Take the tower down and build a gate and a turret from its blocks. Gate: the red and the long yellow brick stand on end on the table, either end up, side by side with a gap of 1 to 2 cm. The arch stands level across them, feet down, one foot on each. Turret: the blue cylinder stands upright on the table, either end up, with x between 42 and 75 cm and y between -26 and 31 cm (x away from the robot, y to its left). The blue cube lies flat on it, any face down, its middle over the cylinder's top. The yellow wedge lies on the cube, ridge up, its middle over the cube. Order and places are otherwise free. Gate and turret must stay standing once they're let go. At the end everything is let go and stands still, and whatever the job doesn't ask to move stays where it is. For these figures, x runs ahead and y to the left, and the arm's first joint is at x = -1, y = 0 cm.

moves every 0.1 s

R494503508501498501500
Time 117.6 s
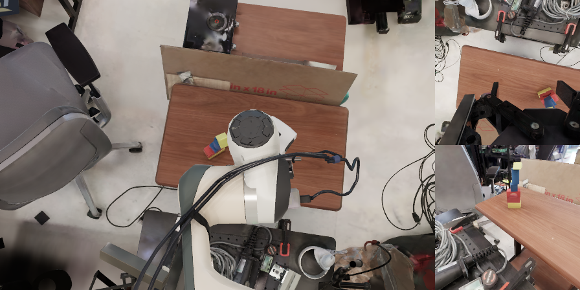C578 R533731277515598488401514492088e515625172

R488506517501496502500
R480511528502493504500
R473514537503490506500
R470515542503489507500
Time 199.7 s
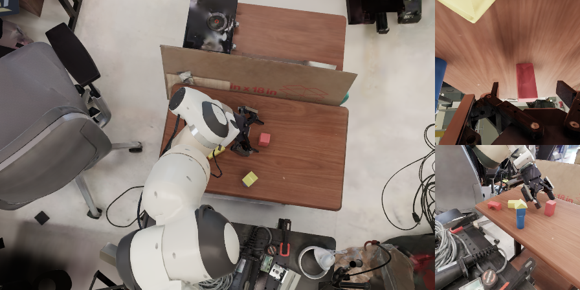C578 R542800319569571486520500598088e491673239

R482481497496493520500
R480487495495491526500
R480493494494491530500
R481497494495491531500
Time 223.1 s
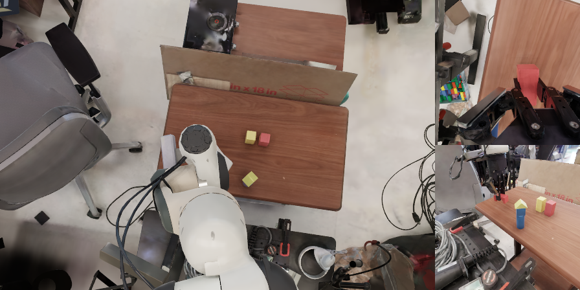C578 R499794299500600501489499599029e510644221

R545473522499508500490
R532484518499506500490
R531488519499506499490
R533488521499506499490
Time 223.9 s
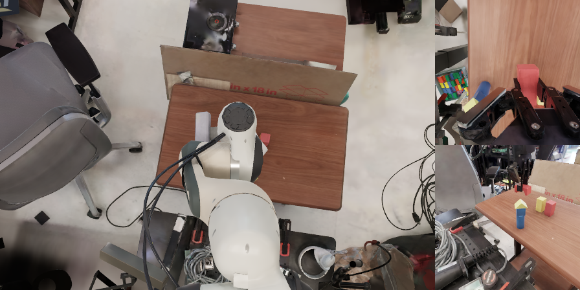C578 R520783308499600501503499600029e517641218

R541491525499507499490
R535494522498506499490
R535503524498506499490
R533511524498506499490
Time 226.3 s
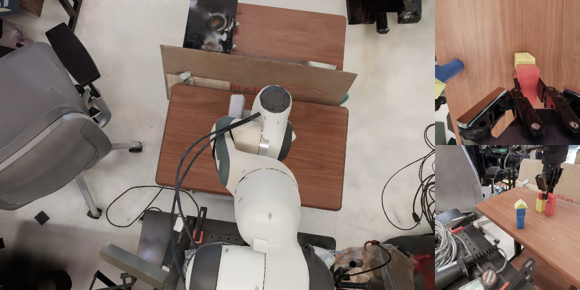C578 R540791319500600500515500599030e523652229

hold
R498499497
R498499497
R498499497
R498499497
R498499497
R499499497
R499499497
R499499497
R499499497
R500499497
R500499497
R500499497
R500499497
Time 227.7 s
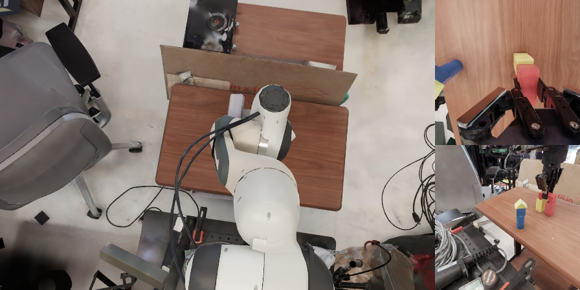C578 R540791320500600500515500599029e523652229

R500498497499501500540
R500498497499501500540
R500498497499501500540
R500498499500501500540
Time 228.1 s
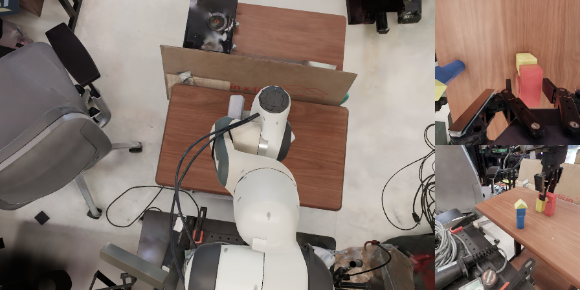C578 R540792318500600499515501599060e523652229

R500496501500500500535
R500495503501500500522
R500495502501500500509
R500497502
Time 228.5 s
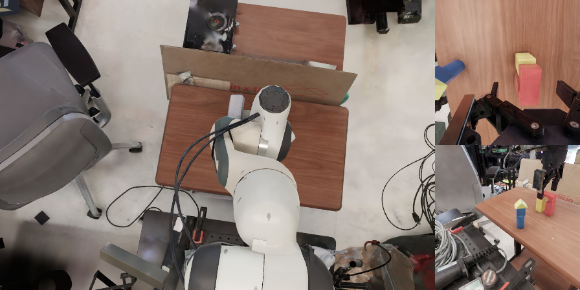C578 R540791319500600500516500599088e522651229

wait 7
R500500500
R500499500
R500498500
R500488500
R500479500
R500461500
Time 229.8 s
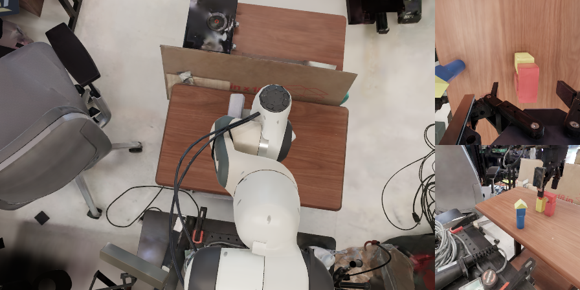C578 R540788319500600500516500599088e522650227

R500448499
R500442499
R500441498
R501454498
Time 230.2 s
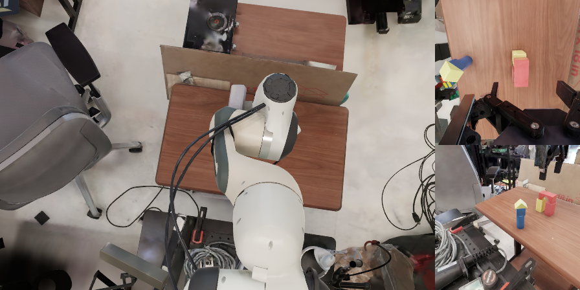C578 R539772319499600500516500599088e522644221

R502467497
R503483498
R503494498
R503500499
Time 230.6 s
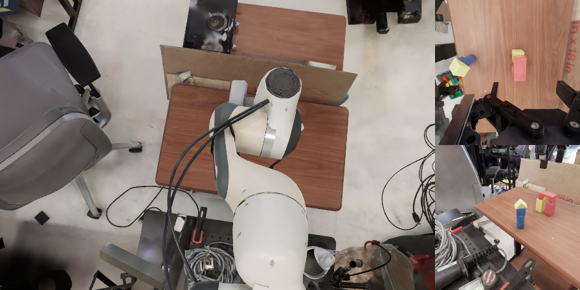C578 R539766319499600500516500599088e521641217

R503502499
R503501500
R504500501
R504500501
R503500501
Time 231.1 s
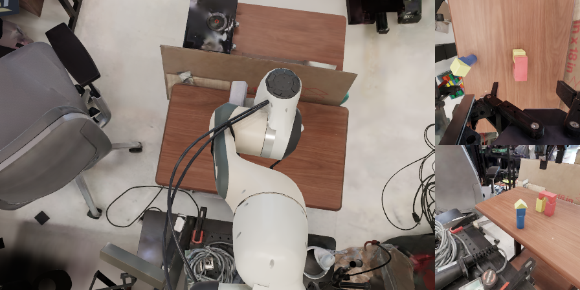C578 R539766319499600500516500599088e521641217

R503500501
R502500501
hold
hold
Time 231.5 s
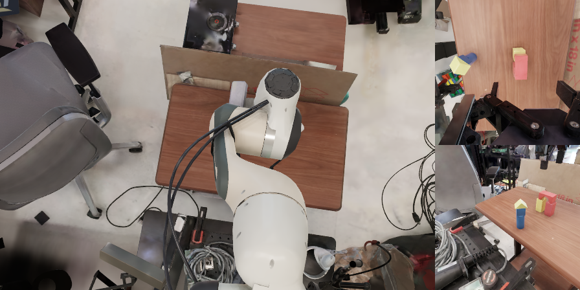C578 R540766318500600500516500599088e521641217

hold
hold
hold
hold
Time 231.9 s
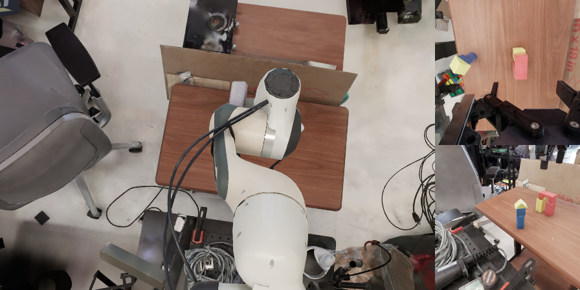C578 R540766318500600500516500599088e521641217

hold
hold
hold
hold
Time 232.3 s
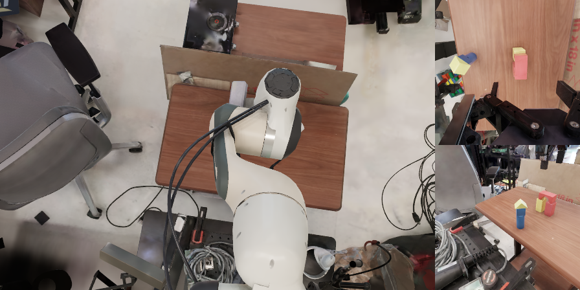C578 R540766319500600500516500599088e521641217

hold
hold
hold
hold
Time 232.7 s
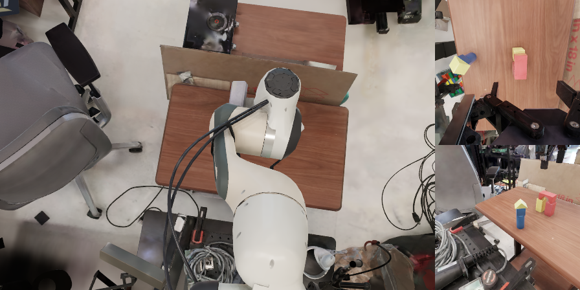C578 R540766319500600500516500599088e521641217

done
